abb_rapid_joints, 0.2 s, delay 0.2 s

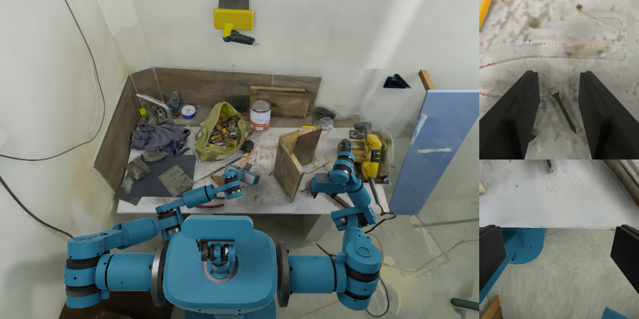R joints 147 -71 61 112 69 -141 -116, 379 -414 131, -1 2 -100, 1 -100 -2, 72. L joints -121 -114 159 -76 1 83 -49, 531 -92 34, 47 -29 -83, -45 -89 6, 27. Camera -165 -50 1294, 53 0 -85, 1 -100 0
T_ROB_R: MoveAbsJ [147.1,-70.6,60.7,111.6,68.8,-141.2,-115.6], vmax, fine, tool0;
T_ROB_R: g_MoveTo 72.0;
T_ROB_L: MoveAbsJ [-121.2,-114.0,159.4,-75.8,1.1,82.7,-48.6], vmax, fine, tool0;
T_ROB_L: g_MoveTo 26.6;

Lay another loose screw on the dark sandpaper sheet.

T_ROB_L: MoveAbsJ [-119.4,-114.1,158.9,-74.8,2.5,81.2,-48.1], vmax, fine, tool0;
T_ROB_L: g_MoveTo 27.1;
